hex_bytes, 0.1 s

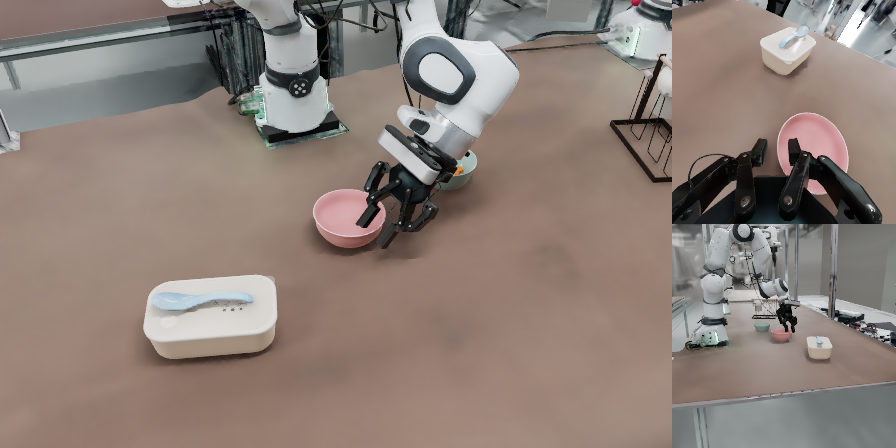R 68 738 809, -54 80 -25, -65 -21 73, 34. Camera 791, 0 66 75, 100 0 0

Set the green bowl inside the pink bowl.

8208007C780080080073F
